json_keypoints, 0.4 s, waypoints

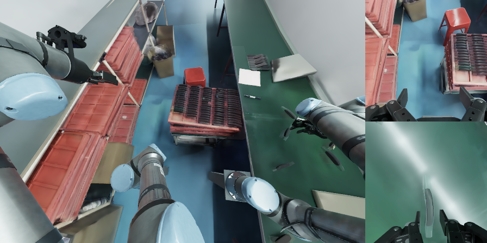R 346 -647 360, 0 -1 -100, 57 82 0, 35. L 376 372 679, 47 1 -88, 0 -100 -2, 88. Camera 76 4 1009, 39 8 -92, 9 -99 -5
{"right": {"points": [346.0, -645.8, 479.6, 330.6, -669.4, 359.8, 362.3, -624.1, 359.5]}, "left": {"points": [319.0, 370.6, 785.1, 375.9, 318.4, 678.6, 375.9, 426.0, 680.2]}}

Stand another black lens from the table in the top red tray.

{"right": {"points": [352.4, -648.1, 433.8, 336.7, -671.9, 313.9, 368.7, -626.2, 313.6]}}
